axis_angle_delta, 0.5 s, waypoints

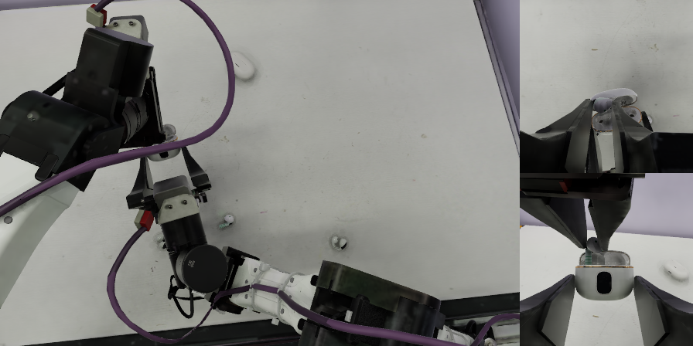R 349 110 183, 96 18 21, 19 -98 -2, 54. L 389 128 211, 57 -1 -82, -2 -100 0, 18. Camera 135 -11 771, 27 -3 -96, -11 -99 0

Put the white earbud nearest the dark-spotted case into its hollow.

right position: 0.0 0.0 -0.1; rotation: 0.15 -0.77 -0.62 0.1; gripper: 1.2
left position: -0.8 0.1 0.2; rotation: -0.59 0.77 -0.24 0.9; gripper: 1.3
